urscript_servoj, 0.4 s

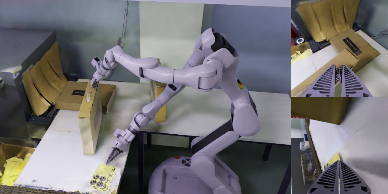R joints -23 7 -59 -46 113 4 -16, 570 240 25, 56 54 -62, -46 -43 -78, 0. L joints -38 -2 88 -42 -100 50 16, 729 -157 334, 51 -35 -79, -57 -82 0, 19. Camera 168 1499 1398, 10 -82 -56, -99 -13 0
servoj([-0.3981, 0.1218, -1.0368, -0.7955, 1.9798, 0.0766, -0.2753]) # right
rq_move(255) # right
servoj([-0.6594, -0.0270, 1.5397, -0.7390, -1.7378, 0.8804, 0.2737]) # left
rq_move(214) # left

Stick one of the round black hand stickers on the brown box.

servoj([-0.6436, 0.0076, 1.5282, -0.8006, -1.7497, 0.8740, 0.3135]) # left
rq_move(224) # left
